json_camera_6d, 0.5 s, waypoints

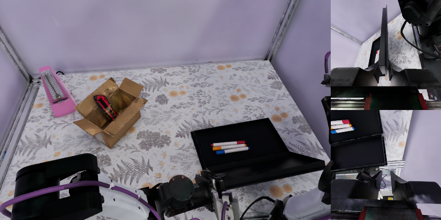R 447 74 584, 6 52 85, 100 -7 -2, 29. L 169 198 634, 94 -16 32, 16 99 2, 21. Camera 718, -1 -64 -77
{"right": {"position": [0.447, 0.074, 0.584], "rotation": [-0.051, -0.853, 0.520, 0.997, -0.073, -0.023], "gripper": 0.029}, "left": {"position": [0.169, 0.198, 0.634], "rotation": [0.315, -0.035, -0.949, 0.159, 0.987, 0.017], "gripper": 0.021}}

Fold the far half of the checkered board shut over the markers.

{"right": {"position": [0.443, 0.056, 0.565], "rotation": [0.048, -0.915, 0.400, 0.998, 0.031, -0.049], "gripper": 0.030}, "left": {"position": [0.163, 0.151, 0.640], "rotation": [0.264, -0.456, -0.850, 0.162, 0.889, -0.427], "gripper": 0.009}}
